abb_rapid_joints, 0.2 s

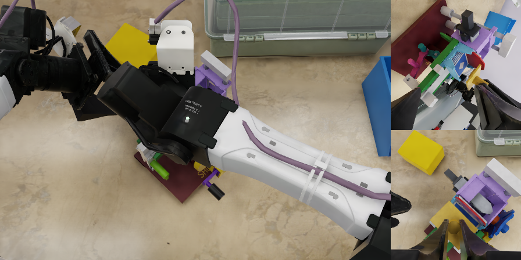R joints 58 110 103 -46 44 44, 323 47 217, 80 1 -60, -1 -100 -2, 16. L joints -6 94 73 -40 42 -45, 339 140 186, 27 -69 -67, 34 -58 74, 76. Camera 1 1 849, 38 1 -93, 0 -100 -1
T_ROB_R: MoveAbsJ [57.6,109.9,102.8,-45.6,44.4,44.0], vmax, fine, tool0;
T_ROB_R: g_MoveTo 15.7;
T_ROB_L: MoveAbsJ [-5.8,93.8,73.1,-40.1,41.5,-45.0], vmax, fine, tool0;
T_ROB_L: g_MoveTo 75.9;

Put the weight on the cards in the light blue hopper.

T_ROB_R: MoveAbsJ [57.0,109.1,99.4,-43.7,43.4,42.9], vmax, fine, tool0;
T_ROB_R: g_MoveTo 0.0;
T_ROB_L: MoveAbsJ [-5.6,92.4,73.4,-41.7,43.6,-44.6], vmax, fine, tool0;
T_ROB_L: g_MoveTo 76.2;
